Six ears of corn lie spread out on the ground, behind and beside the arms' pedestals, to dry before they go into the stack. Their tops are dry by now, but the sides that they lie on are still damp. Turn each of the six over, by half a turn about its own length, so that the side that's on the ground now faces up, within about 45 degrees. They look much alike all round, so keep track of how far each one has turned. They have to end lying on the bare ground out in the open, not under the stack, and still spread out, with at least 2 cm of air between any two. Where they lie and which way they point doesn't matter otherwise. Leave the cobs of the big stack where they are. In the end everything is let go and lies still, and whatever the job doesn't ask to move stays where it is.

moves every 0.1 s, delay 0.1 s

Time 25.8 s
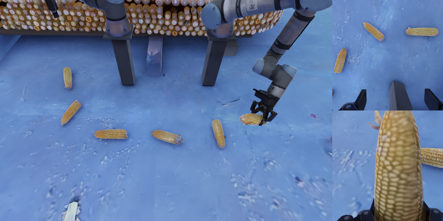C553 R623721395463581455460531587062 L369617481500600500464500593088

R448478479489518501490
R468486488494511500490
R482493494497506500490
R491496497498503500490
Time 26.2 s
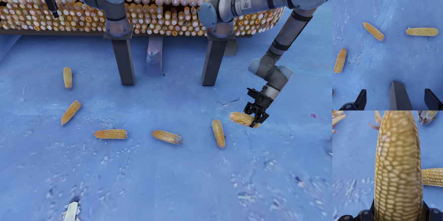C553 R609715389455576454475539589062 L369617481500600500464500593088

R495498498
R497499499
hold
hold
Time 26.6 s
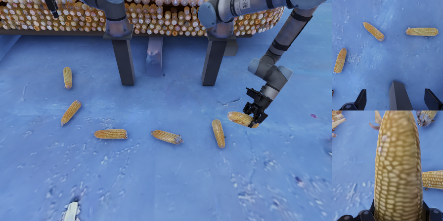C553 R608715389454576454477540589062 L369617481500600500464500593088

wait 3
R497500498500501501490
R486498493497504502490
R468495485492509503490
R446491476486515506490
R422486470480521508490
